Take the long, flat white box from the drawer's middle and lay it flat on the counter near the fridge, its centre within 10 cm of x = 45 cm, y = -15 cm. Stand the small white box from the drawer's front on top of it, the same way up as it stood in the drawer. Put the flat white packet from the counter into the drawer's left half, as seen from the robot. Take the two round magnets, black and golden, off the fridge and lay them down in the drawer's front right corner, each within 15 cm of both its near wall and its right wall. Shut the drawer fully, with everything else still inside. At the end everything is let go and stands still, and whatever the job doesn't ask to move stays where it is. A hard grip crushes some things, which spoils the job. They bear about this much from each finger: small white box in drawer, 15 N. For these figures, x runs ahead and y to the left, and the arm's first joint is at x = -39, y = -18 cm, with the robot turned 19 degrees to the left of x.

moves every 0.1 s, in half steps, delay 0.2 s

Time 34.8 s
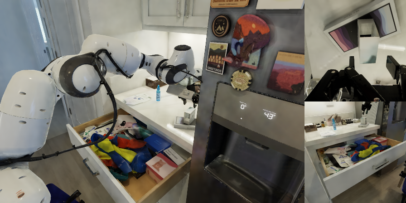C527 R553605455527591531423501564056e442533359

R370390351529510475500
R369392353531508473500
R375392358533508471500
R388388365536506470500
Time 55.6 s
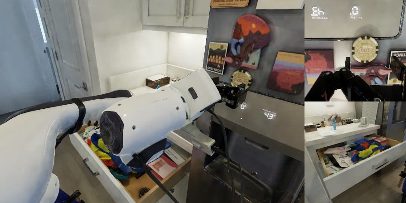C527 R555540356579500562438501579068e418542260

hold
hold
R496500501
R495502503
R497502504
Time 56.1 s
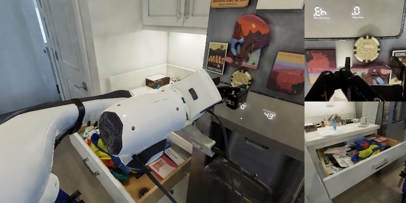C527 R555540356579500561439500579068e418542260

R497504504
R498504502
R498504502
hold
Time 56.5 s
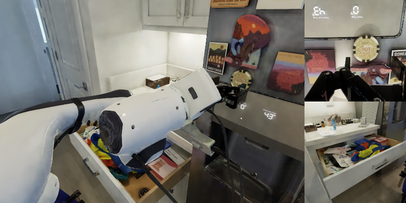C527 R555540356579500562438500579068e418542260

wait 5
R506498503
R511500508
R527502519
R542502530
R556500538
R566494542
